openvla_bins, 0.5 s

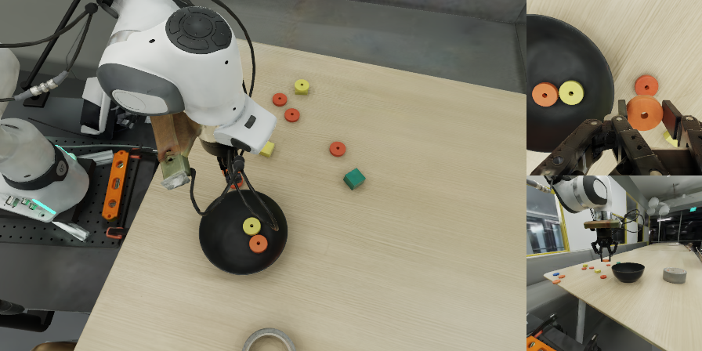R -66 -13 707, 1 44 90, -29 -86 42, 36. Camera 731, 0 -46 -89

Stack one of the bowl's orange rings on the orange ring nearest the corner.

112 39 181 128 127 128 0
